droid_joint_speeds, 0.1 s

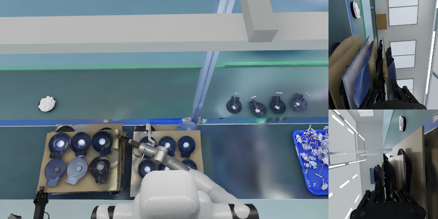R joints 18 -4 -55 -68 100 16 9, 392 281 181, 40 92 -1, 0 -1 -100, 20. L joints 62 34 -41 -62 -116 47 -64, 132 635 182, 100 5 0, 0 0 100, 19. Camera 27 10 1314, 42 1 -91, -1 -100 -2

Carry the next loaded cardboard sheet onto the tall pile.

[-0.01, 0.00, 0.02, -0.02, -0.01, 0.01, -0.03, 0.72, 0.00, 0.00, 0.00, 0.01, 0.00, 0.00, 0.00, 0.74]
